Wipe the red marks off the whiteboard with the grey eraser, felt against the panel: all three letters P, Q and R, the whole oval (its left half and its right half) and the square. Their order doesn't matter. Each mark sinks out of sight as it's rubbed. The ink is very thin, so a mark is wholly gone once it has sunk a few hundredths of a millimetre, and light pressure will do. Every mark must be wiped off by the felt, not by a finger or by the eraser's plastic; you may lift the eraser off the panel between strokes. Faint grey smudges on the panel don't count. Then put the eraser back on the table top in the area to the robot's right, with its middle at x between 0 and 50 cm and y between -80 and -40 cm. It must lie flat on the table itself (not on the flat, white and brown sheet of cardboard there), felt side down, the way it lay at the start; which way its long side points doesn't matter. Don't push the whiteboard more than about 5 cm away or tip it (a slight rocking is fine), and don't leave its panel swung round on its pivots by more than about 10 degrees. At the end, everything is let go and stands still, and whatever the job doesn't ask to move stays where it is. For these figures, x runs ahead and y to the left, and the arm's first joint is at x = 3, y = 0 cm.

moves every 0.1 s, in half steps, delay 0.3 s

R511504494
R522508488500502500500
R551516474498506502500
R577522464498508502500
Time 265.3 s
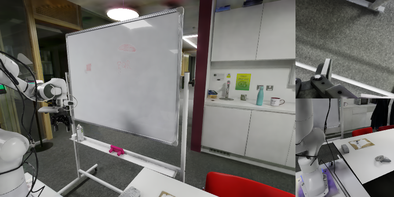C511 R355598463503599488403505524088e333491360

R613530446496508503500
R635536434496510503500
R652542424496512503500
R658546421494512503500
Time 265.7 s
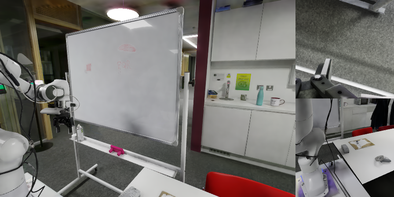C511 R363600459500599487404504528088e333491361

R659550418494512503500
R660552420495512505500
R660552420493512505500
R662552420493512505500
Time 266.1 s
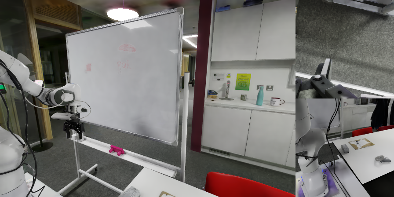C511 R388607446497599485407503536088e336490364

R666548423491512506500
R668548425491512506500
R672550424490512504500
R674552424490512504500
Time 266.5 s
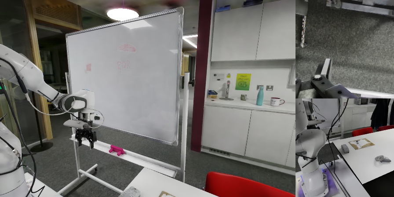C511 R407614435493598484409501542088e342489372

R674554422489512506500
R676554422489512506500
R676556422489512506500
R675558426491514506500
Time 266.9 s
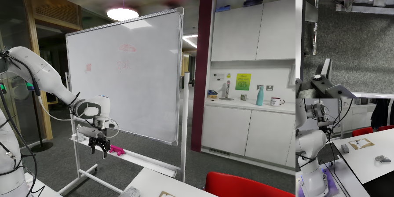C511 R430621424490598482413500549088e355489383

R665570428493512507500
R655580429493510507500
R630586437495506505500
R609588446497502505500
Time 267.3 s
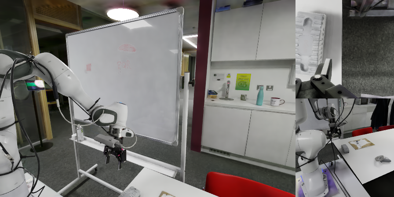C511 R454628411487597479417501556088e371494394

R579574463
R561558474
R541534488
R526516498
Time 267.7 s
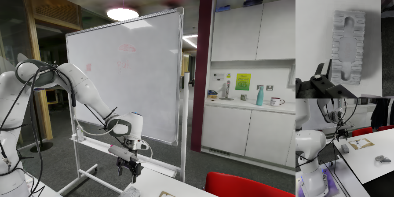C511 R469640402484596477419501558088e386503401

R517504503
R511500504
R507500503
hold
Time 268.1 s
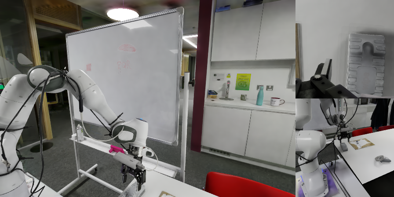C511 R474644400484596477418501558088e391507403

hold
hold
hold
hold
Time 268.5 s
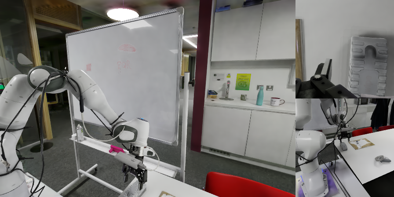C511 R475644400484596478418500558088e392508403

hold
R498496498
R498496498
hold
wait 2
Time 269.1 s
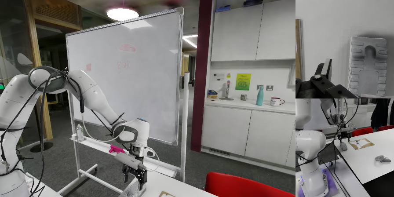C511 R474644400484596478418500557088e392508403

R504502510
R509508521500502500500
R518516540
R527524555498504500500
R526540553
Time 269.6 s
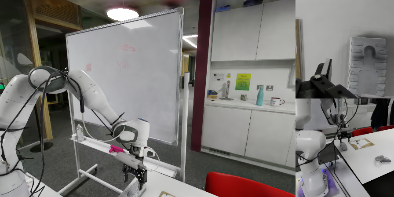C511 R475644402484596478418499558088e393509404

R523550543496506499500
R514560522496506499500
R505562505496504499500
R504556497
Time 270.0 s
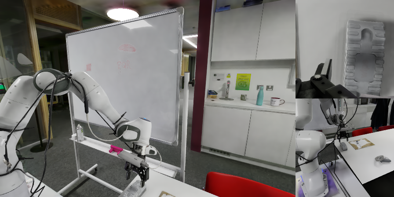C511 R477647408483596479418498558088e395512406

R505552495499504494500
R508536499499504494500
R510522500501502494500
R510512502501502494500
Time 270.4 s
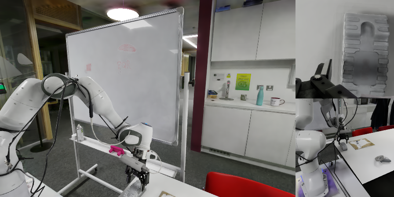C511 R476655408481596477419498558088e398516409

R510508502501502494500
R510506502501502494500
R509506503501502494500
R507506503
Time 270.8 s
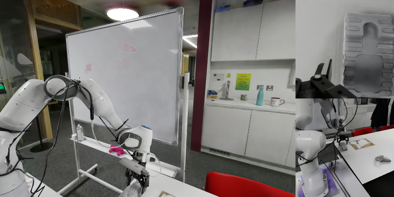C511 R476657408481596477419498558088e399517409

R502506502
R498506500
R496504499
R496500499
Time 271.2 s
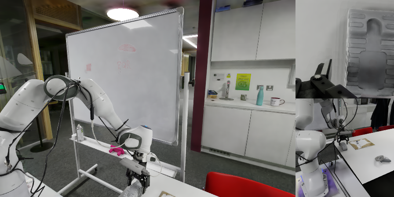C511 R478658408483596478419499559088e399517409

R496498499
hold
hold
hold
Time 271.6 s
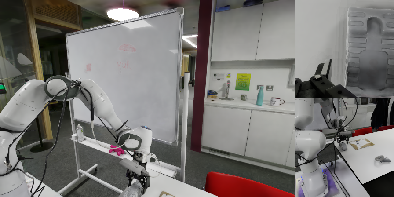C511 R477658408483596478420500559088e400518409

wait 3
R500496500500500500460
R498496500500500500460
R498496500500500500460
R498496500500500500460
R498496500500500500460
R500498500500500500460
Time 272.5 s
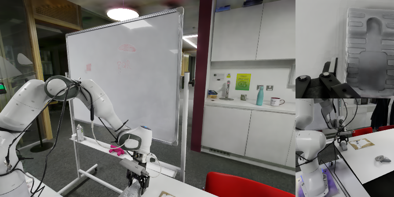C511 R478658408483596478420500559066e400518409

R500486500498500500460
R500472500498500500460
R500440500
R498412498
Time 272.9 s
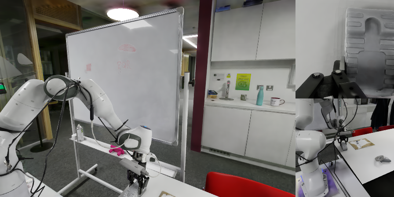C511 R477657408484596478420500560055e399516409

R490378500502498502490
R482354501504498499490
R467338507510496498490
R454330513515492496490
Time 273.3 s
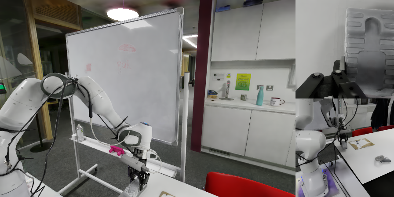C511 R479649409485597479420500560055e395512406

R437330524525488492490
R424330530533486491490
R413332536539484490490
R408332543543484489490
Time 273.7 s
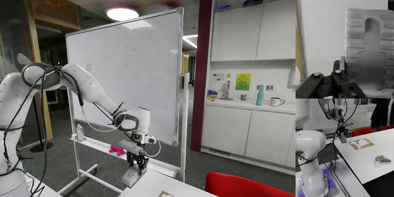C511 R476623413490599489419499558055e380500397

R406334549545482489490
R405334553547482489490
R407336555546482487490
R410336557548482486490
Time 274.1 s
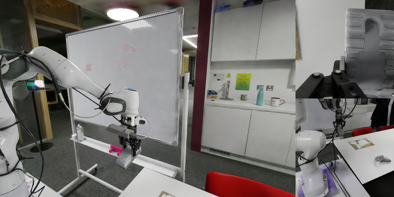C511 R466598419498600507415494553055e361491383

R412336556548482486490
R414336556548480486490
R415336554546480487490
R417336553546480485490
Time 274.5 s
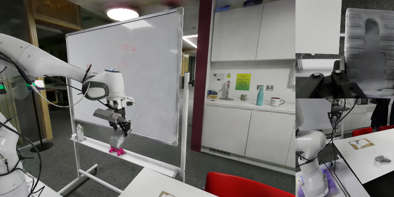C511 R455574427505595530411491545055e341489370

R420336555546482485490
R420336555548480484490
R422336555548480486490
R421336553548480486490
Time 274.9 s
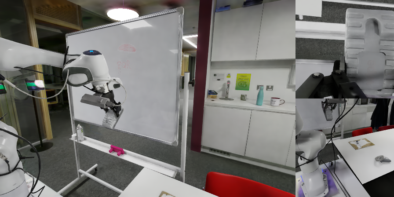C511 R445553434510587547408490538055e328492359

R423336553546480487490
R425334552546480485490
R429330552546480485490
R434326555546482483490
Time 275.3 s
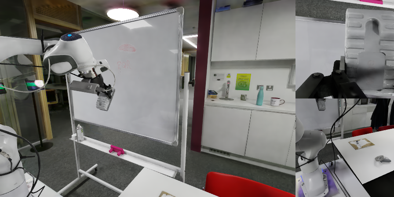C511 R434529442513573567405490530055e319499348

R440324556548482480490
R442324558548484480490
R444328557546484483490
R446330555544484483490
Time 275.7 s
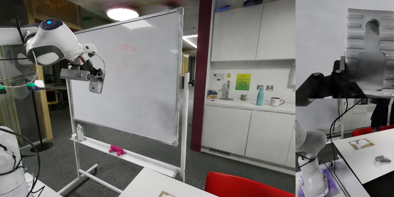C511 R422506449512556582403491521055e315505339

R455348550538484484490
R464366544534486487490
R479396536526490488490
R489418530521492491490
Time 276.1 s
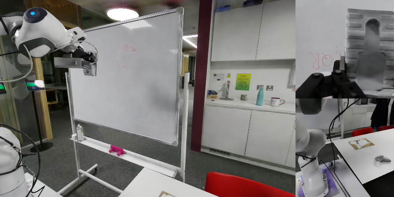C511 R411480457510534594401496512055e316508333

R499444520513494494490
R506462515507494495490
R512472512506496497490
R514474512506496497490
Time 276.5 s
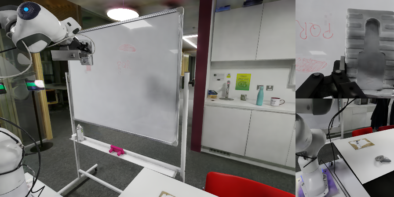C511 R407471460509525596400499510055e318509331

R514476512506496497490
R514476512506496497490
R514480512
R514488510
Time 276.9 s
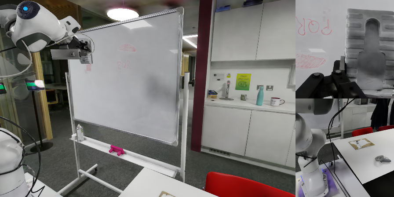C511 R407470460509524597400499509055e319509331

R511494506
R507498503
hold
hold
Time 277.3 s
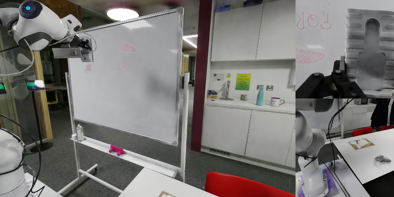C511 R408468461507523597400500508055e321508332

R495500497
R495502497
R495502497
R495502497
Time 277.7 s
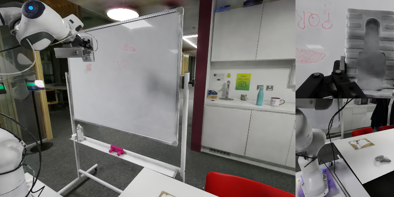C511 R409467461508522597400500508055e321507332

R495502497
R495502497
R498504498
R498504498
R498506500
R498506500
R498506500
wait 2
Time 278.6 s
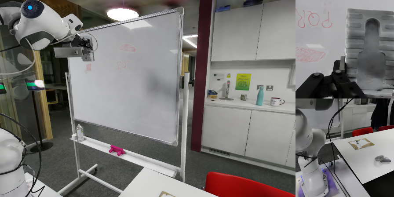C511 R409468461507522597400500508055e321507332

hold
hold
hold
R496502513498502500490
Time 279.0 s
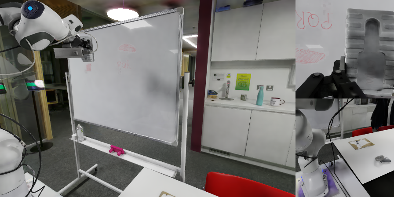C511 R408468462507523597400500507055e321507332

R492506526
R482512555498508502490
R479518582499512504490
R468526620499518504490
R464534645497522507490
R461540664497524507490
R462542672495524507490
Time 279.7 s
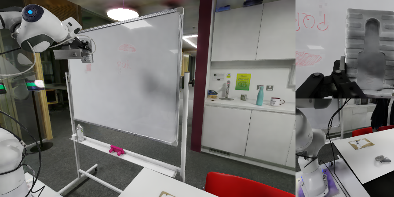C511 R403470470510523597401500510055e320506335

R467542675497526507490
R471540675497526509490
R471534677497526509490
R471528679499526508490
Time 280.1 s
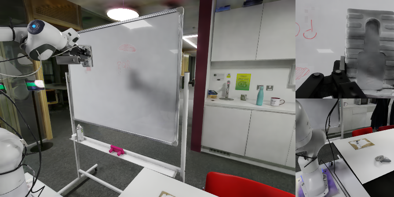C511 R392478498520526594402497522055e319499347

R476520672499526506490
R479516665499524506490
R483512652501522506490
R486506642501520506490
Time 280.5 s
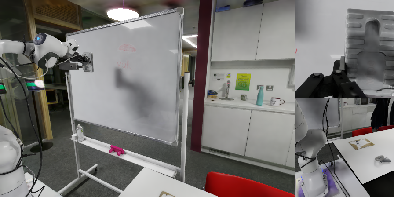C511 R384486522530529591406495533055e317494365

R486502630503518504490
R485498622503516504490
R484496616503516504490
R481494614503514504490
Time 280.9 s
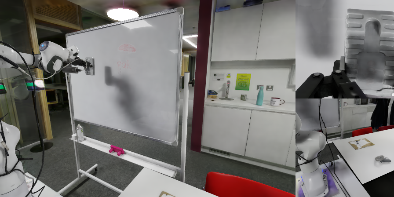C511 R379492542538531587409494542055e314494384

R480490606503512504490
R479486598502510502490
R479480586502508500490
R480476578500508500490
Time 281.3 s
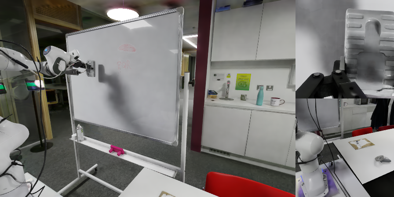C511 R373495559541531586411492545055e312497398

R473474571500508498490
R466474568502508498490
R460472567501508496490
R456474566501508496490
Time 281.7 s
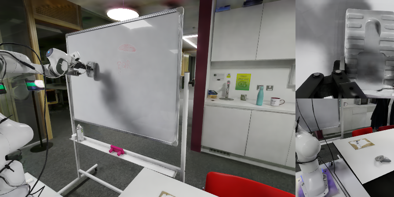C511 R369496568541532585412490546055e311500407

R451474562501508496490
R446474557503508495490
R444472555503508495490
R444472555503508495490
